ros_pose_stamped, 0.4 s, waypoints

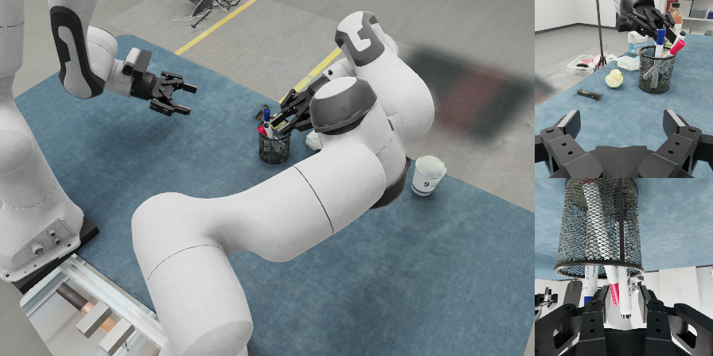R 515 -31 125, -81 39 -44, -44 -90 0, 30. L 462 233 106, 52 -78 -34, -83 -56 0, 85. Camera -171 -520 889, 52 40 -75, 61 -79 0
right_pose: {position: {x: 0.5152, y: -0.0314, z: 0.1248}, orientation: {x: -0.826, y: 0.193, z: 0.516, w: 0.118}}
right_gripper: {position: 0.0300}
left_pose: {position: {x: 0.4623, y: 0.2334, z: 0.1064}, orientation: {x: 0.723, y: -0.385, z: 0.506, w: 0.271}}
left_gripper: {position: 0.0849}

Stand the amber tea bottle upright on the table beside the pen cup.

right_pose: {position: {x: 0.5542, y: -0.0510, z: 0.1857}, orientation: {x: -0.826, y: 0.194, z: 0.516, w: 0.119}}
right_gripper: {position: 0.0299}
left_pose: {position: {x: 0.4622, y: 0.2334, z: 0.1064}, orientation: {x: 0.722, y: -0.385, z: 0.506, w: 0.271}}
